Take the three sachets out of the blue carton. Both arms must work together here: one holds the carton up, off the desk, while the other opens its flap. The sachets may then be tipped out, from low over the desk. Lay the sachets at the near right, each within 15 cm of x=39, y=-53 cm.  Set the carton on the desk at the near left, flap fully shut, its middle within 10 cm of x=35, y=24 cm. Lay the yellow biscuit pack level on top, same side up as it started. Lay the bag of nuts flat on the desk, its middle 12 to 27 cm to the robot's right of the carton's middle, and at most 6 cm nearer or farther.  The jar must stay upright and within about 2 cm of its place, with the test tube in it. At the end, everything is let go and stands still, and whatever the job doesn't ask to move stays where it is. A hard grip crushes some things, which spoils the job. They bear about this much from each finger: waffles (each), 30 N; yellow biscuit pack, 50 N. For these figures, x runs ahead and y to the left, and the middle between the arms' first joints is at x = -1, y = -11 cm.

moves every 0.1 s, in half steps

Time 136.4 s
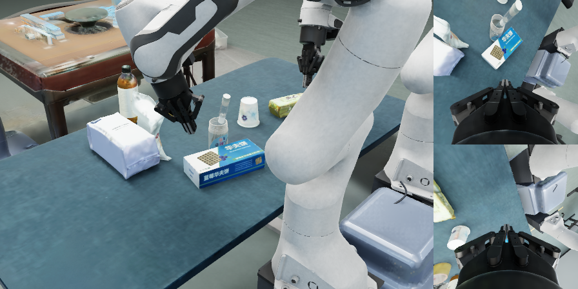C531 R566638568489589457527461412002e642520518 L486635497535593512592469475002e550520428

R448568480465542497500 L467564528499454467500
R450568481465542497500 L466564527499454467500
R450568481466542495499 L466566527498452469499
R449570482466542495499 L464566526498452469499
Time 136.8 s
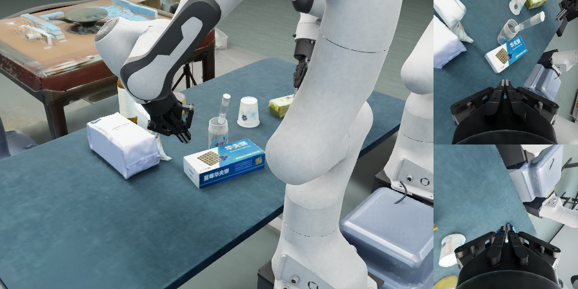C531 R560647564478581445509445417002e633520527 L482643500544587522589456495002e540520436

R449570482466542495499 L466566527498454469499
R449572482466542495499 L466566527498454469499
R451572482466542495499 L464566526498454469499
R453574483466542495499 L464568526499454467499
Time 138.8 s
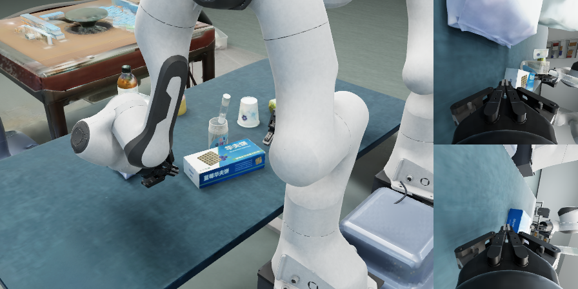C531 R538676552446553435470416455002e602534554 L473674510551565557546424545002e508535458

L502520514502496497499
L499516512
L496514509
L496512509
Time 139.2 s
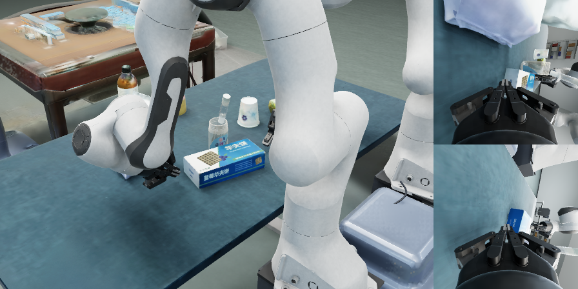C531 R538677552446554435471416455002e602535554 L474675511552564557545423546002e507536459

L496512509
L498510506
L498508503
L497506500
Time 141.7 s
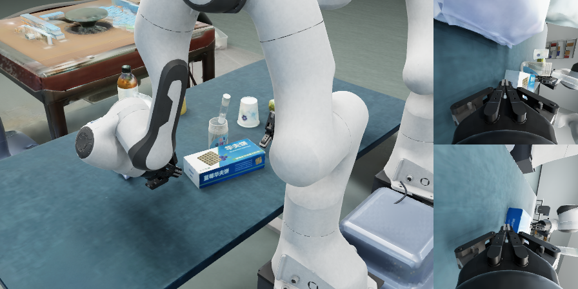C531 R535677549444553437469416456002e601535553 L476677514552563558545422544002e506537460

R468516466 L539514518
R470516476 L537512514
R474514481 L530506510
R476512485 L525502506
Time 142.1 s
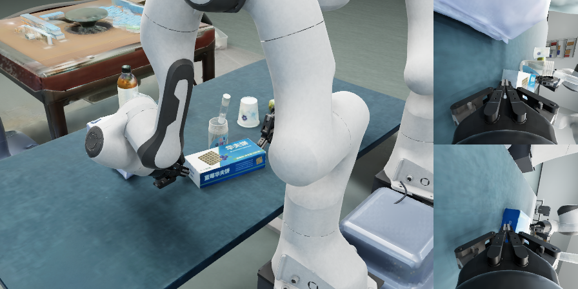C531 R532677546444554437469416456002e600535551 L480678516553563557545422544002e506537462

R482506487506496505499 L520492500504504505499
R485500487510494510499 L522486496510508510499
R487484483520486520499 L525470493520514517499
R491466479528482526499 L528456493528520523499
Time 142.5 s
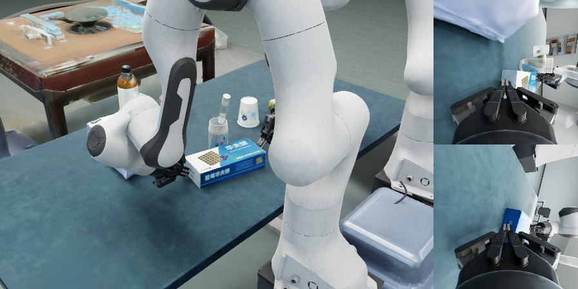C531 R532677546443554438475417450002e600534551 L480677516551563558552423538002e508536460

R493456475533478529499 L529448491533524526499
R496450472536476531499 L530446490536524529499
R497450470537476534499 L531450488538524530499
R500454470537476534499 L533454489538526530499
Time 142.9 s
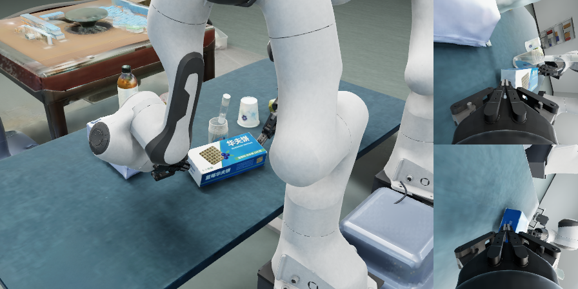C531 R532672545442557442493425434002e605530546 L481672514548562562568429519002e512532456

R502462470537476534499 L535460489538526530499
R504468468538474533499 L535464489539526531499
R504470468541474532499 L534466488539526531499
R504472468541474532499 L534466488539526531499
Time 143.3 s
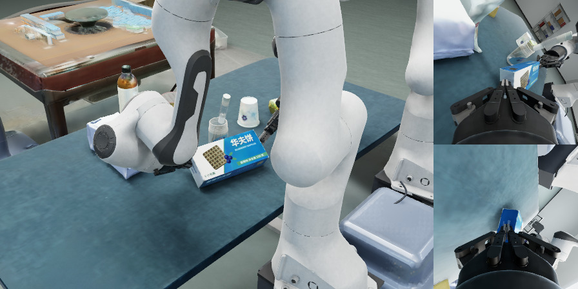C531 R533669542439558446512439421002e609527541 L482669511545560566581442498002e515529453

R502472467539474531499 L532468486539524531499
R502472467538474533499 L532470486538524533499
R501472468539474531499 L533472485538524533499
R501474468539474531499 L533472485538524533499
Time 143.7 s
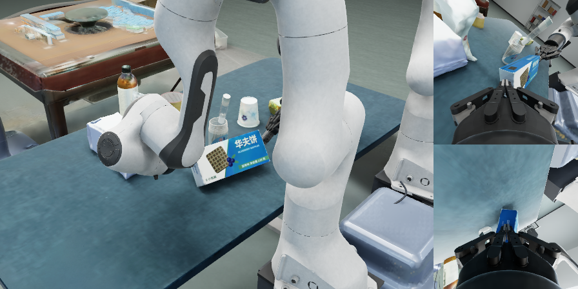C531 R535667540438559449528456415002e612525537 L483667509542557570589457481002e516528450

R501474468539474531499 L535472483538524533499
R500474466541472532499 L535474483538524533499
R500476466541472532499 L535476483537524534499
R500478466542472531499 L535478483537524534499
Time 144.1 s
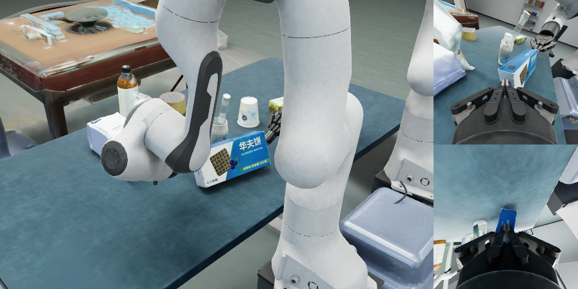C531 R536666537435560453543479412002e616523533 L485665506540553574591479465002e517527447

R500480466540472529499 L533480485538522535499
R502484467540472529499 L533484485538522535499
R502488467540474529499 L533492485537522537499
R502494467540472529499 L533496485537520537499
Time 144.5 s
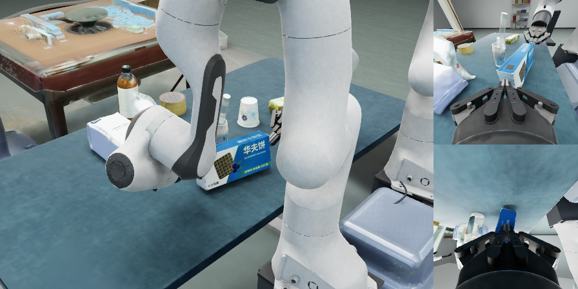C531 R538666534433561458556506418002e618522530 L487664502538549579588508453002e517527445

R502500467542472528499 L532502484537520537499
R500502466542472528499 L532508484536520536499
R496510472529480521499 L527520490528514523499
R491518479518486513499 L522530496519510511499
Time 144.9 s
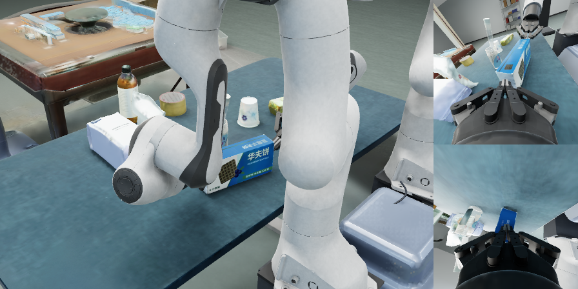C531 R541668531430561462563527427002e618522529 L489666499536545582580531448002e515528445

R495516489509492509499 L508526499512506501499
R501514496504494505499 L498518496508504496499
R510508503501496506499 L483510490506504495499
R522502511 L470504483505502496499
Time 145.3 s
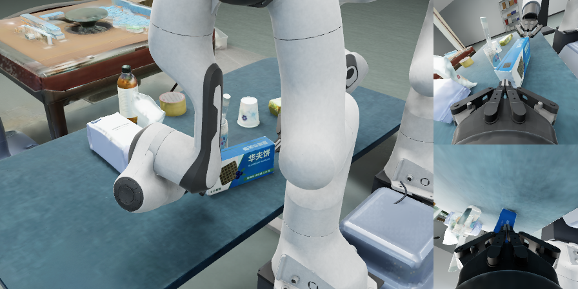C531 R542669531431562463564530429002e618522529 L489668499536543583579533449002e512529446

R521490513500502493540 L475508484497516490540
R516478509501508481540 L487514488490530483540
R509464504502512470540 L499520494484542474540
R504452495504514464540 L502526501480546470540
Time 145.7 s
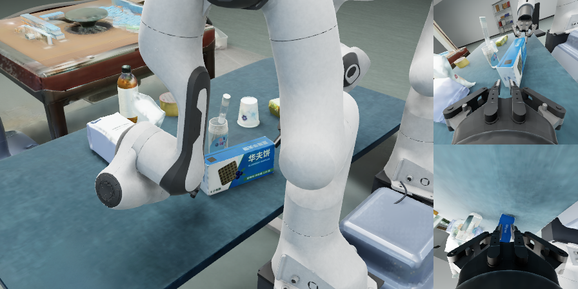C531 R546669534436569467563523426027e622521526 L487668497547545576574527439025e508531447

R500446490505516462540 L505532504476548468540
R498444489507516463540 L506536505474550468540
R499446492507518463540 L508536503472550467540
R500450493505518462536 L506536502472550467539
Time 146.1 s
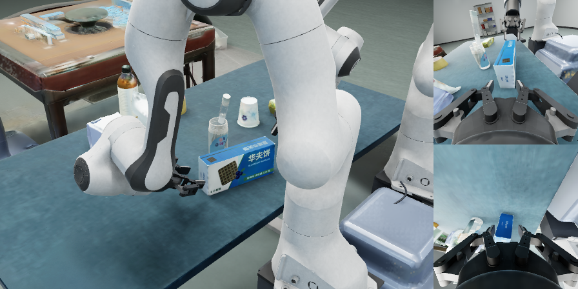C531 R546663534449582475561513422062e632520518 L488670499567545559561512421059e503537453

R500464493504514474527 L504530498479538475531
R504470491503514475518 L501524496484524481522
R510478493503514475509 L500518490489514487514
R513480492504512474500 L502510487493508490506
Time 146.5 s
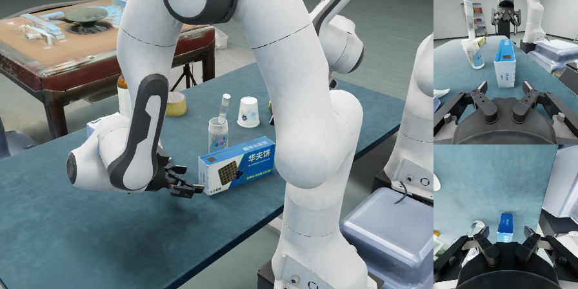C531 R546658534459589479557507418085e638520514 L487674500575544549553504415085e498541457

R511478491503512475500 L503504485494506491500
R512478494503512475500 L502502487493506492500
R512478497502512477500 L499502487495506494500
R514482495501510478500 L497502490496504495500
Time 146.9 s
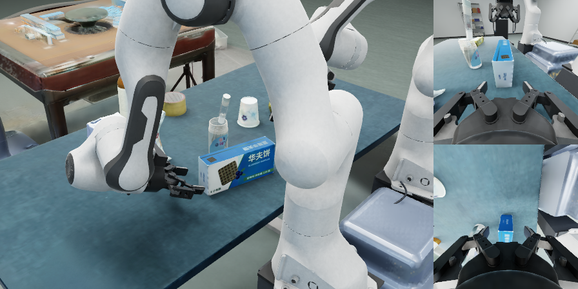C531 R546655534468593484552504415085e642521510 L488674499578543546550501414085e497542458

R515488493499508484500 L496502495
R513494492498504489500
R511498491498502493500
R511502491498500493500
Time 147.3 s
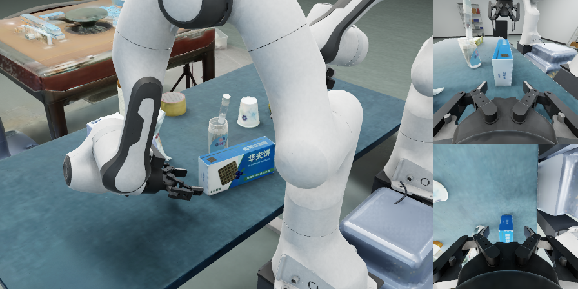C531 R546654534470594486550503413085e644521508 L487674498579542545550500413085e496543458

R511502491498498493500
R509502491498498493500
R508500493
R504498495
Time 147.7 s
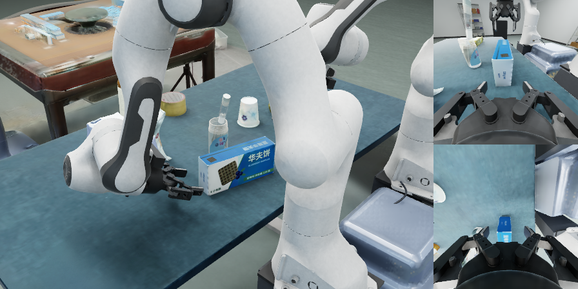C531 R547654533473595485550501413085e644521507 L488674498579542545550500413085e496544458

hold
hold
hold
hold
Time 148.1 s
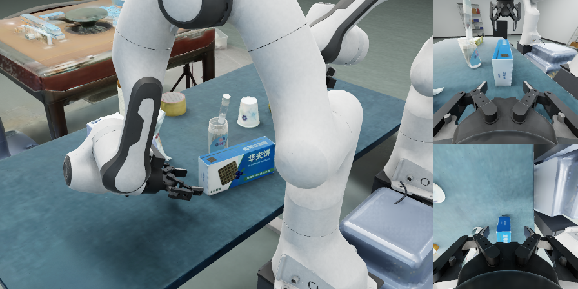C531 R547654533473595485550500414085e645522506 L488674498579542545550500413085e496544458

hold
R486480495503508492500
R473460490507516483500
R459438485509520477500 L520496517
R447424481511524478500 L538496535499498502500
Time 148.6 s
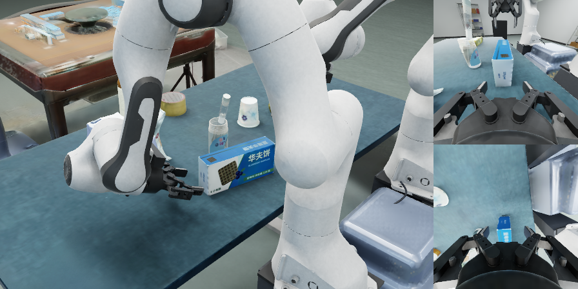C531 R546651532480597489546499411085e645522503 L488674498579542545550500413085e496543458

R444420482511524478500 L557496547
R444420482510526475500 L572496555
R444422482510526475500 L565500547500494503500
R441424479509524474500 L551502535499492504500
